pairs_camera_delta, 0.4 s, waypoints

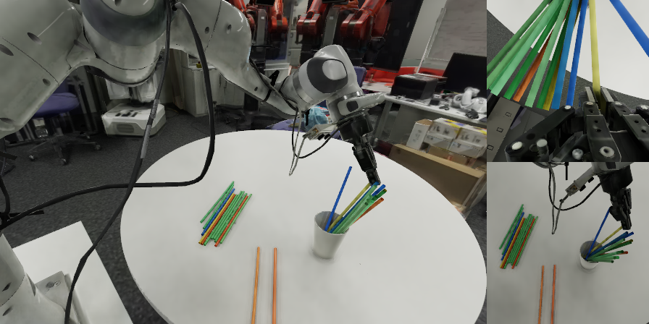R 320 45 581, 31 95 -7, 55 -12 83, 11. Camera 545, 2 -87 -49

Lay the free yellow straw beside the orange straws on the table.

position x=+1 y=-1 z=+1 rotation rx=-0.3 ry=-0.4 rz=+0.4 grip=-11
